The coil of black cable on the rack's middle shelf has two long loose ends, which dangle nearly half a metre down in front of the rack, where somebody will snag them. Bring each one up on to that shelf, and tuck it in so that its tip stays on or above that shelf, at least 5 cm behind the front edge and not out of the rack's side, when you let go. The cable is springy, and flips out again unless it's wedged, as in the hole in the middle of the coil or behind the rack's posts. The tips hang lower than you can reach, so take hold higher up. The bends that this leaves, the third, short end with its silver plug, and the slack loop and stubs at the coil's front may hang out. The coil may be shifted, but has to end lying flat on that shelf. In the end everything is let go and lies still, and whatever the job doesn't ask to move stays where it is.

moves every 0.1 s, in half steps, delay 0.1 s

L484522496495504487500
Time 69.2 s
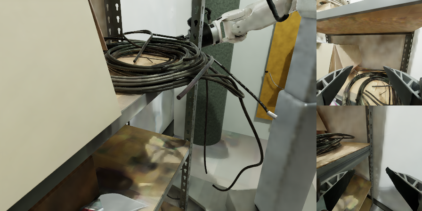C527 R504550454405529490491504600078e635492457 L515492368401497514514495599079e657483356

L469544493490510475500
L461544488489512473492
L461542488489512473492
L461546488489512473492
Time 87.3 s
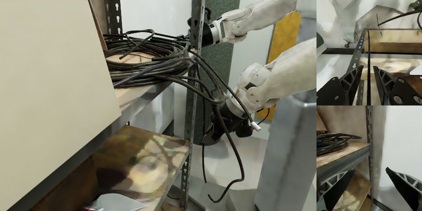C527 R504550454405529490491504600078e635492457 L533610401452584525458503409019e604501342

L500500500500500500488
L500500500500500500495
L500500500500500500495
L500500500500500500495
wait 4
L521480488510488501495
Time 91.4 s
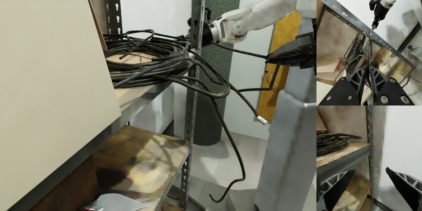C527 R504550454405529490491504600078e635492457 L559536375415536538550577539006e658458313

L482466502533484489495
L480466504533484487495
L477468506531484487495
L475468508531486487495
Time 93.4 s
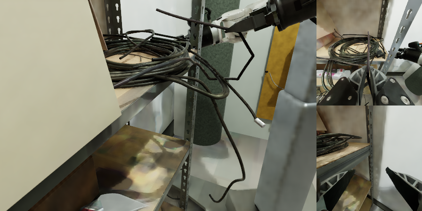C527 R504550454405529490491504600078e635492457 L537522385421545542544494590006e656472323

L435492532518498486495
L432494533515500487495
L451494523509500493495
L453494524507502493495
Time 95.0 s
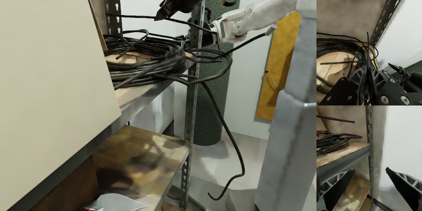C527 R504550454405529490491504600078e635492457 L498519412445557562554467578006e604500339

L485496527498512500495e449490483
L488496515498506500495e464488476
L491500507496506500495
L495500512496506500495
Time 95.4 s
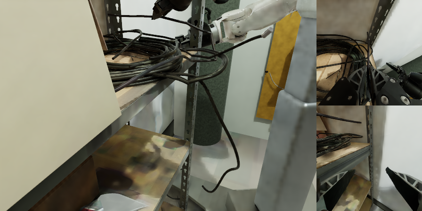C527 R504550454405529490491504600078e635492457 L497519417451558565559468574006e596499337

L493500511496506500495
L493498513498506500495e470488483
L493496513498506500495e468486479
L491500507496506502495
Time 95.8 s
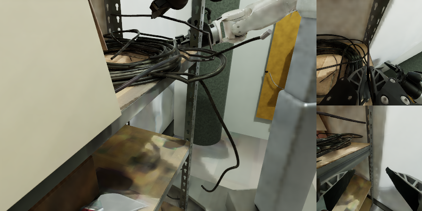C527 R504550454405529490491504600078e635492457 L496519420455560566562468572006e591497336

L494500503
L496500498
L496500498
L496500498
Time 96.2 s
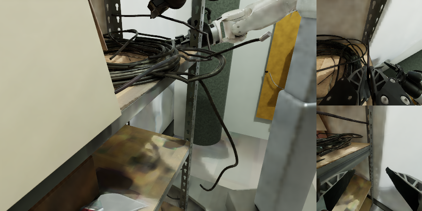C527 R504550454405529490491504600078e635492457 L496519421456560567564469570006e588496334

L496498498
L496498498
L496500498
L496500498
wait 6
L500500500500500500520
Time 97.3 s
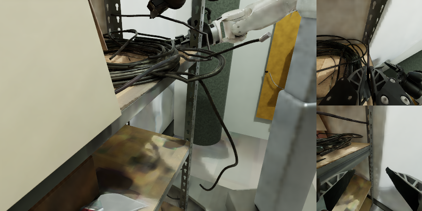C527 R504550454405529490491504600078e635492457 L496519421456560566564469571006e588496334

L500500500500500500520
L500500500500500500514
L504502500
L504502500
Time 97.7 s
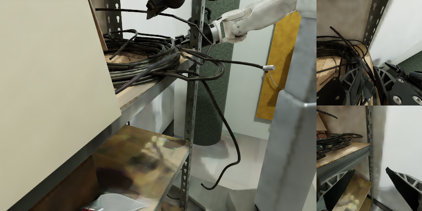C527 R504550454405529490491504600078e635492457 L495518421455560566564470571024e588496334

L504502502
L504502502
hold
hold
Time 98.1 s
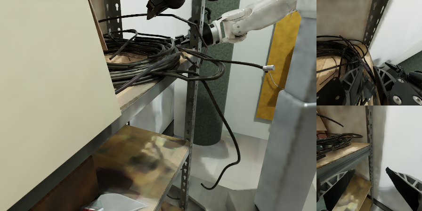C527 R504550454405529490491504600078e635492457 L495519421455560566563470571024e588496334

hold
hold
hold
hold
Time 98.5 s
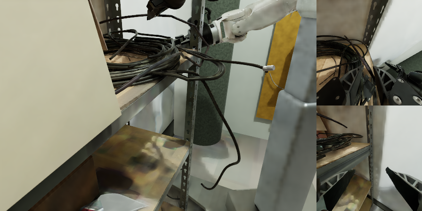C527 R504550454405529490491504600078e635492457 L495519421455560566564469571024e588496334

hold
hold
L500498500500500500476
L500498500500500500476
L498500500500500500488
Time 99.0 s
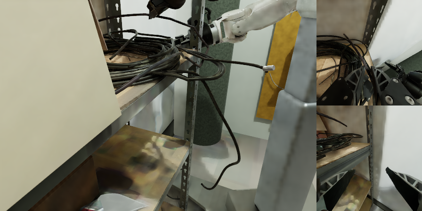C527 R504550454405529490491504600078e635492457 L495519421455560566564469571010e588496334

L498500500500500500494
L498500500500500500494
L498500500500500500494
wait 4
L499506512500504496494
L496510524501508494494
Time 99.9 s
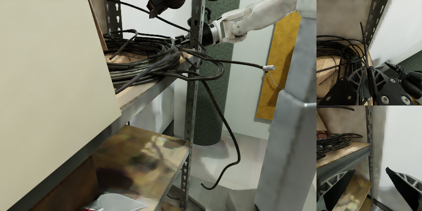C527 R504550454405529490491504600078e635492457 L495519421456560567564469570007e587496334

L495512528499510494494
L495514526499510494494e453478491
L495512526499510494494e451474485
L493516513494508495494
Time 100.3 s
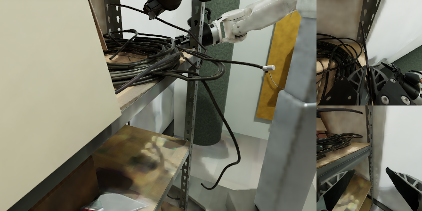C527 R504550454405529490491504600078e635492457 L495521428464562570567465565007e581493335

L495510514498508496494
L497506510
L495504508
L497504512498504498494e473478487
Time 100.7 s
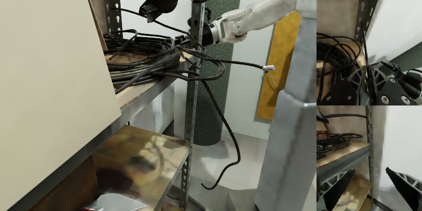C527 R504550454405529490491504600078e635492457 L494523430469563571569464563007e575490334

L497506514498506498494e464472482
L493510505496504500494
L498510504498502498494
L500504502
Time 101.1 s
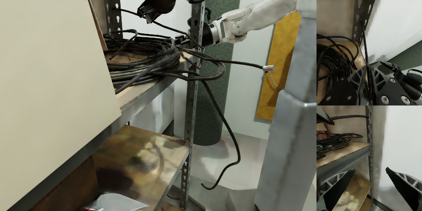C527 R504550454405529490491504600078e635492457 L493524432472564571570463561006e570487333

Le491490491
Le491490491
L498500496
hold
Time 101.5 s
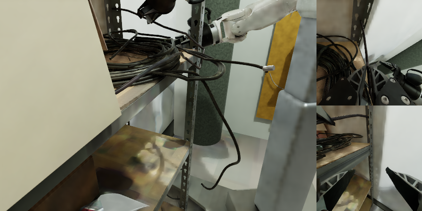C527 R504550454405529490491504600078e635492457 L494524433473564572570463560006e569486332

hold
hold
hold
hold
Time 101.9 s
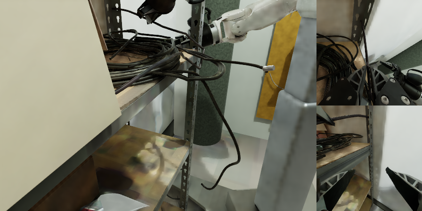C527 R504550454405529490491504600078e635492457 L494524433472564571570463561006e569486332

hold
hold
L500500500500500500520
L500500500500500500520
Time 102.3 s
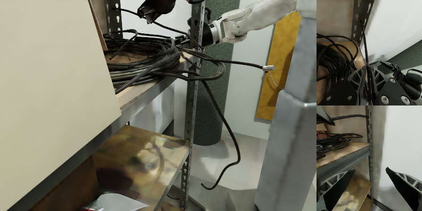C527 R504550454405529490491504600078e635492457 L494524433472564571570463561008e569486332

L498500500500500500514
hold
hold
hold
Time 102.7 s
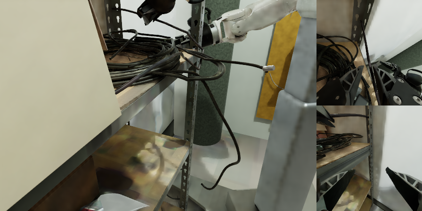C527 R504550454405529490491504600078e635492457 L493524433472564571570463561024e569486332

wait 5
L510482479500500500511
L520466458500498502511
L520466440501488510511
L524474438504482517506e559494430
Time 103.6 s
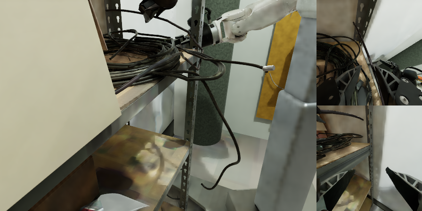C527 R504550454405529490491504600078e635492457 L495520427469564571570464562036e572486327

L520488460503488510500e536484443
L522490458501488510500
L523482448503484514500
L520492458501488510500
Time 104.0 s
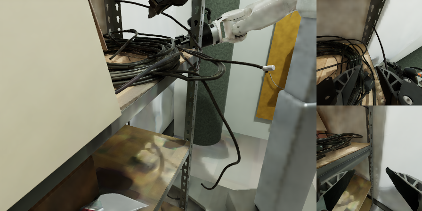C527 R504550454405529490491504600078e635492457 L498516416456559568565469569040e582484316

L522492460501488512500
L528490444500484518500
L529498453499488514500
L534496457499490512500
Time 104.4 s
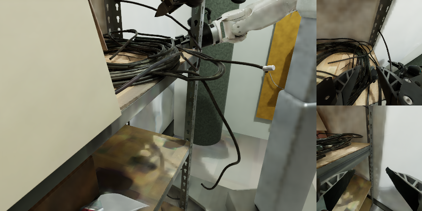C527 R504550454405529490491504600078e635492457 L503515406443553563560475576040e594481308

L537492447496488516500
L537498453497492514500
L540498460495496514500
L547498452492496515500
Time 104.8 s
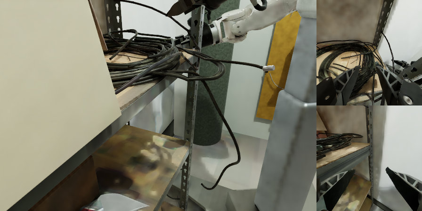C527 R504550454405529490491504600078e635492457 L509514396433547557557484580040e605475300

L547500456493496513500
L548502459491498513500
L555500457488502515500
L554504463489504511500
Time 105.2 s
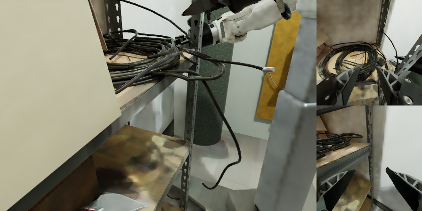C527 R504550454405529490491504600078e635492457 L517513386426542553556495582040e612463293

L556506463485504511500
L560504460482504514500
L556506467487504511500
L557510470485506511500
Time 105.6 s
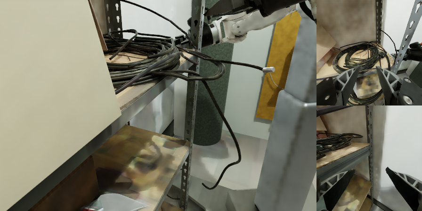C527 R504550454405529490491504600078e635492457 L528514378423540550558510581040e614448288

L560508464481506514500
L553510471483506508500
L553510473481506510500
L558506466476508516500
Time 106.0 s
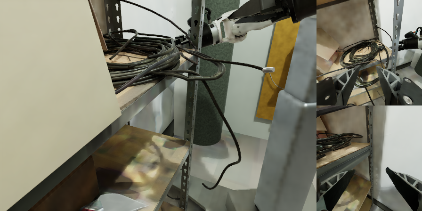C527 R504550454405529490491504600078e635492457 L538515371421538548559527576040e613438286

L549512473483506508500
L547514471481506508500
L556512465476508516500
L547514473481506508500
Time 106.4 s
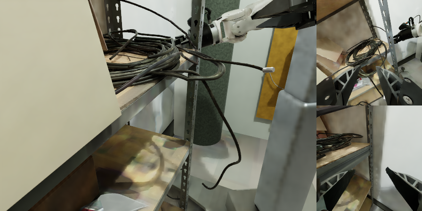C527 R504550454405529490491504600078e635492457 L547515365419536547559544567040e612432285

L545520474479506508500
L551520471472510515500
L557536468467510513500
L551538471467510513500
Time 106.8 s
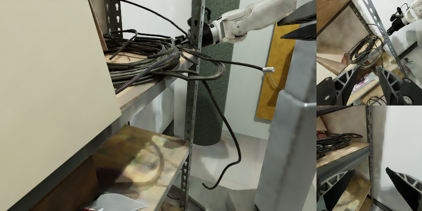C527 R504550454405529490491504600078e635492457 L557519359419537545558562554040e612431285

L542542478469512511500
L536550481467512509500
L527554487465512509500
L525558490465514509500
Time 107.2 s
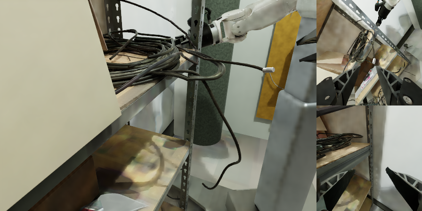C527 R504550454405529490491504600078e635492457 L565528354419541543555577531040e614435285

L523560492467514507500
L521562492467514507500
L517560496467514509500
L512560497465514509500
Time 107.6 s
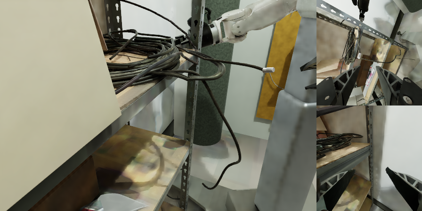C527 R504550454405529490491504600078e635492457 L569541353421546540552585505040e619443287

L508560503467514507500
L506558505467516507500e532540517
L501558508467518507500e532542519
L497560506467516507500
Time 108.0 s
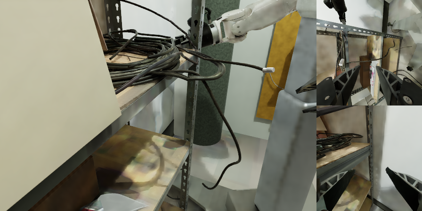C527 R504550454405529490491504600078e635492457 L571553354424552538547585477040e624451290

L493558509469518509500
L493558513469518507500
L491560513467518507500
L490558517469520507500
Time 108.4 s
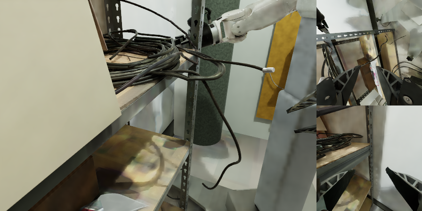C527 R504550454405529490491504600078e635492457 L571566356426557535537579451040e626461294

L490560517469520507500
L490560517469518507500
L488562519469518509500
L484562519469520509500
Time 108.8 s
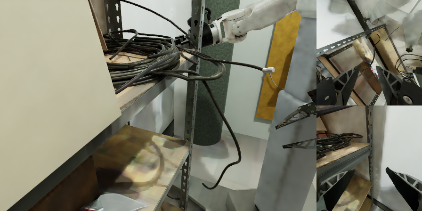C527 R504550454405529490491504600078e635492457 L569578360428561532525566429040e626471300

L480564520471518509500
L478564522473518511500
L486542515483510508500
L485540513483510508500
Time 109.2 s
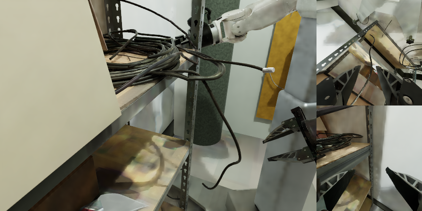C527 R504550454405529490491504600078e635492457 L565591364427562529511552415040e623481308

L482546516481514510500
L480544518483512510500
L485538511485508509505
L487530511489506507505e498526538
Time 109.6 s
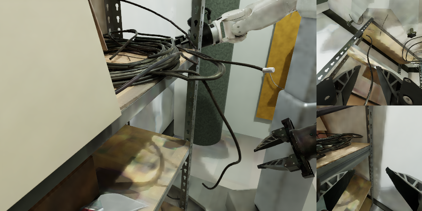C527 R504550454405529490491504600078e635492457 L562599367425561527500541409041e620488316

L487524511491506505500e501520532
L491520505494504503500
L493516505496504504500
L491512505496504504500
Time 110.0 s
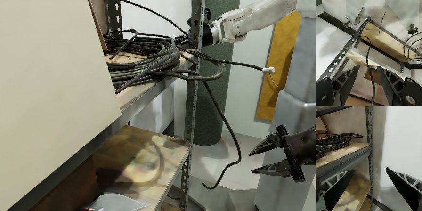C527 R504550454405529490491504600078e635492457 L560604369425560527495535407044e620492322

L493510505496504504500
L493510507496502504500
L493512507496502504500
L495506506
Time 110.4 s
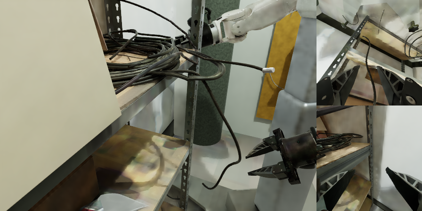C527 R504550454405529490491504600078e635492457 L558607369424559526493532406044e618494325

hold
hold
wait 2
L487512509500502500496
L474524516
